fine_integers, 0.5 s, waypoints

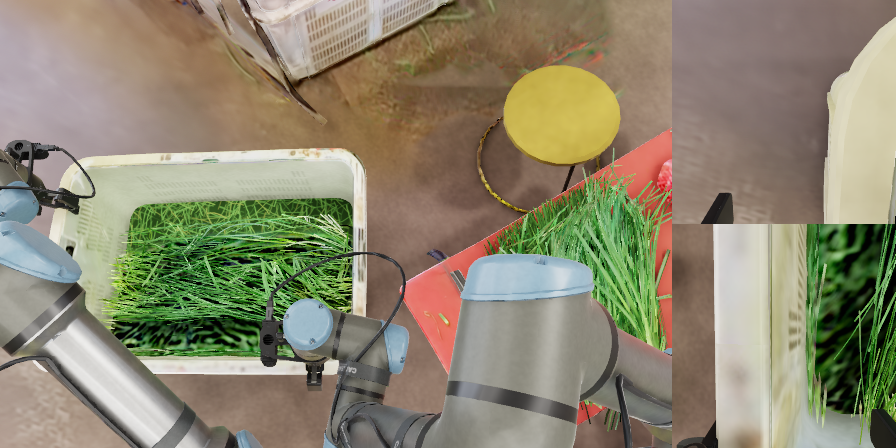R 303 157 299, -1 13 -99, 99 -10 -3, 88. L 688 714 310, -1 0 -100, -12 -99 0, 87. Camera 147 -21 1496, 33 9 -94, -10 -99 -13
30324,15710,29948,-22539,-20302,-1204,8760,68758,71426,30969,-31349,1900,103,8735

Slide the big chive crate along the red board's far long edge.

31140,15434,30440,-22404,-20450,-1340,8736,68526,71835,31280,-31373,1807,121,8736
